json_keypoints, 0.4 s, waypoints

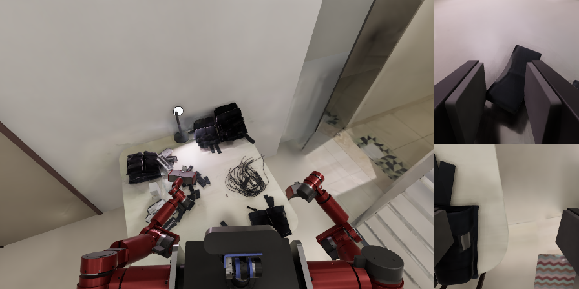R 433 -361 121, 17 3 -98, 18 -98 0, 77. L 675 248 23, 80 -13 -59, -17 -99 -1, 26. Camera -85 39 1232, 62 1 -78, -2 -100 -3
{"right": {"points": [412.7, -364.8, 239.1, 424.6, -312.9, 121.1, 441.7, -408.6, 120.7]}, "left": {"points": [578.7, 263.9, 93.6, 670.8, 225.4, 22.9, 678.6, 271.0, 23.5]}}

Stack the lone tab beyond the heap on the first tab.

{"right": {"points": [412.7, -364.7, 238.9, 424.5, -312.5, 120.9, 441.8, -408.7, 120.6]}, "left": {"points": [568.7, 252.9, 93.1, 666.7, 236.7, 22.9, 665.1, 277.1, 23.0]}}
